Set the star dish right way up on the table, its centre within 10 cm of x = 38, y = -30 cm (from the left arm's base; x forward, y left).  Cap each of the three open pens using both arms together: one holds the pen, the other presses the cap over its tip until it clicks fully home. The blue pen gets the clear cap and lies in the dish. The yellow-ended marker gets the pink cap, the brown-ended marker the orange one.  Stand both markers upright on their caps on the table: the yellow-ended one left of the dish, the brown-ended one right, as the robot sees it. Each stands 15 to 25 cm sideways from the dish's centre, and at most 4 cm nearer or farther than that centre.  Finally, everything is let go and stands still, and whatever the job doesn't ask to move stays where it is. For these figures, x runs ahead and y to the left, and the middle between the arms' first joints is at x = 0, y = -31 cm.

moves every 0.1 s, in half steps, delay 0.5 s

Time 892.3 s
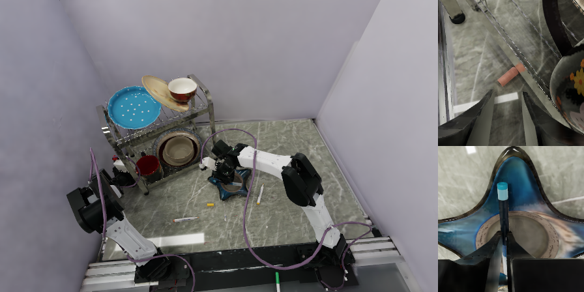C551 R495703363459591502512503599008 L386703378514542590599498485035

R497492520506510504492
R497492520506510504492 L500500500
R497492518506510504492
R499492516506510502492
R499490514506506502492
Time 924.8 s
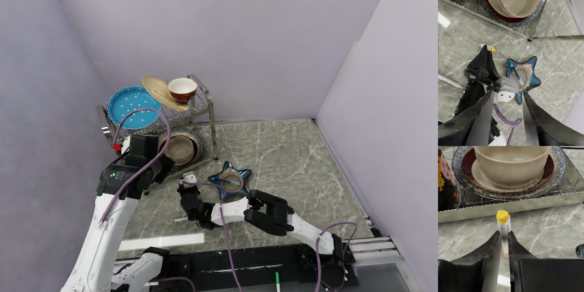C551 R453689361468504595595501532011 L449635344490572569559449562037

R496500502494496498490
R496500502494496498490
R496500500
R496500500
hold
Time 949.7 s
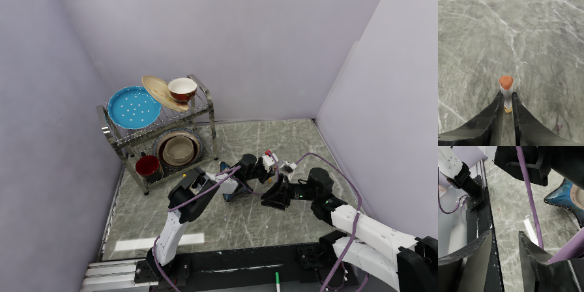C551 R530667327401509513516551585035 L556690367592524531532500405011

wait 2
L498502498498500500527
L498502500498500500527
L498502500500500500525
L504486500504502496500
L510474499506502492500
L512472499508504492500
L512472499508504492500
L510472499506502492500
L510474499506502492500
L500472492506504492500
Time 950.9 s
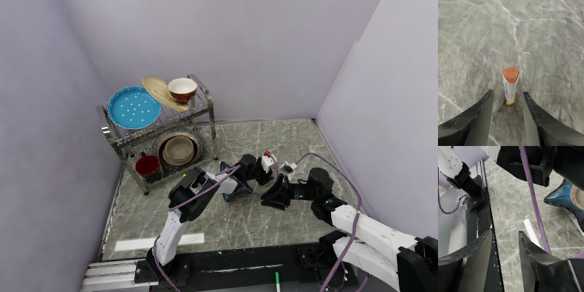C551 R530667327401509513516551585035 L554694367590529532534497406038

L489472487504504494500
L453468476500502500500
L426458466498498502500
L386442456494488508500
L362434453489478513500
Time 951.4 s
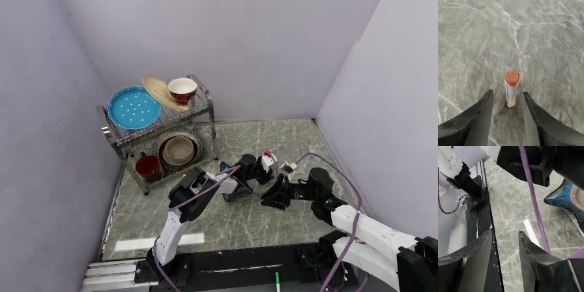C551 R530667327401509513516551585035 L555692368591526533534499406038

L347444440483470519500
L343460430477466527500
L340480420470464531500
L334494415466464534500
L330502409462462534500
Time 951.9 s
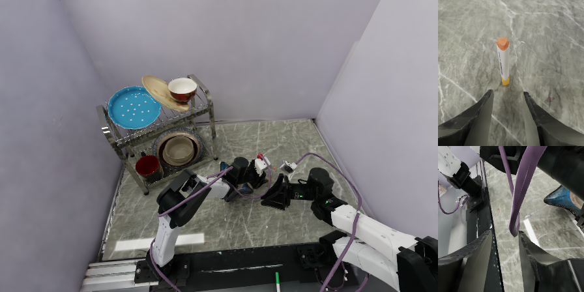C551 R530667327401509513516551585035 L541688360589529534537497407038

L329506405460464536500
L335504406462466532500
L339502406462468532500
L362500421469470524500
L385496436475474519500
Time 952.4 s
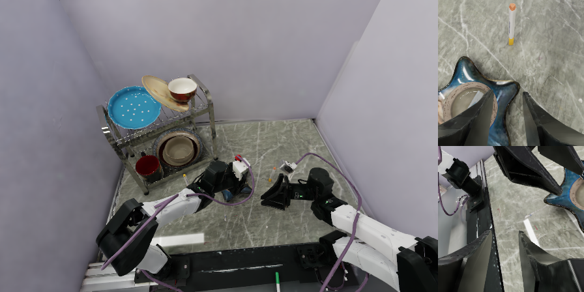C551 R530667327401509513516551585035 L514672346579539547552497415038

L420492460483480511500
L445482481490484505500
L466486492492488504500
L480492497492492504500
L488498495492494504500
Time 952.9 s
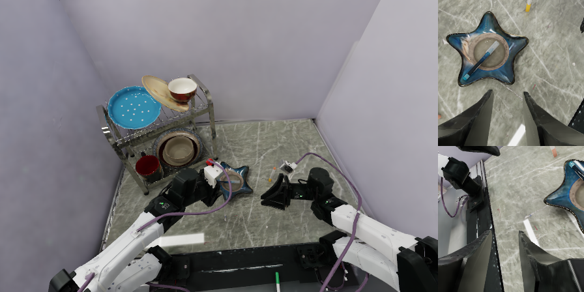C551 R530667327401509513516551585035 L489662333567548557566496425038

L490500495492496504500
L492498498494496504500
L492496500494496502500
L494496500496496502500
L494502500496496502500
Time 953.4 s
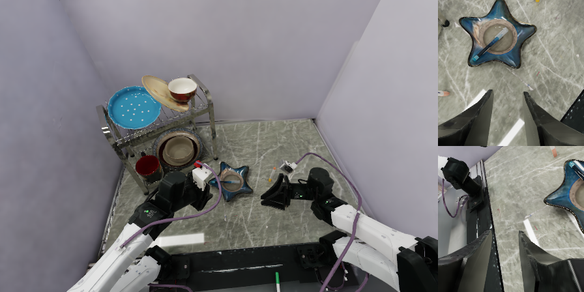C551 R530667327401509513516551585035 L483660331563550559570496429038

L496506498
L498504500
hold
hold
L500496502
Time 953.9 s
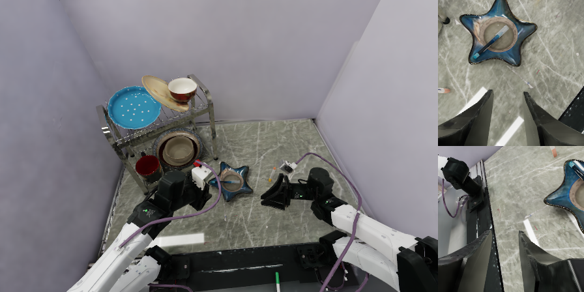C551 R530667327401509513516551585035 L482659330562551559571495430038

L502496502
L502496502
hold
hold
hold
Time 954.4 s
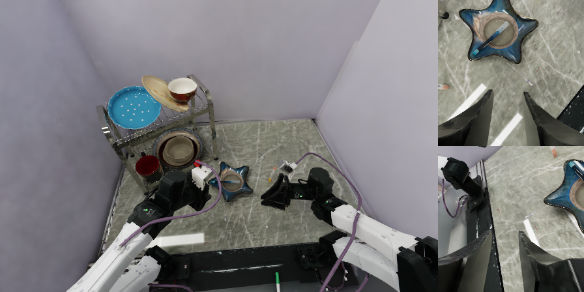C551 R530667327401509513516551585035 L482660330561553559572494430038

hold
hold
hold
hold
hold
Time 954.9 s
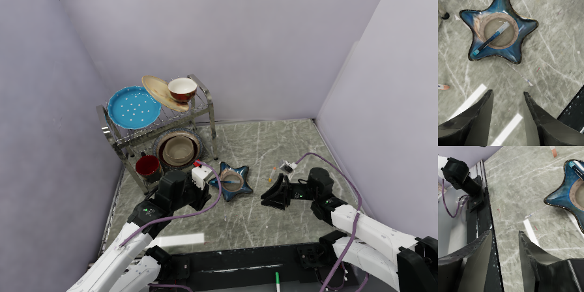C551 R530667327401509513516551585035 L482660330561553559572494430038

hold
hold
hold
hold
hold
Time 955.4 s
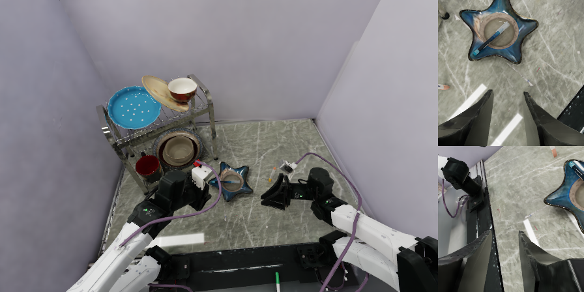C551 R530667327401509513516551585035 L482660330561553559572494430038

done
